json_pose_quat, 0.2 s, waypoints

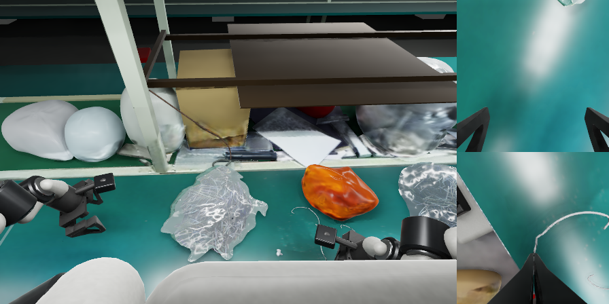R 255 -221 67, 11 22 -97, 90 -43 0, 0. L 369 401 118, 13 -28 -95, -91 -42 0, 89. Base. Camera 63 59 672, 70 -1 -71, -1 -100 0
{"right": {"position": [0.255, -0.221, 0.067], "rotation": [0.064, -0.841, -0.528, -0.105], "gripper": 0.000}, "left": {"position": [0.369, 0.401, 0.118], "rotation": [0.085, 0.833, -0.531, 0.134], "gripper": 0.089}, "base": [0.000, 0.000, 0.000]}

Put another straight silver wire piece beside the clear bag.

{"right": {"position": [0.243, -0.173, 0.067], "rotation": [0.063, -0.820, -0.560, -0.097]}}
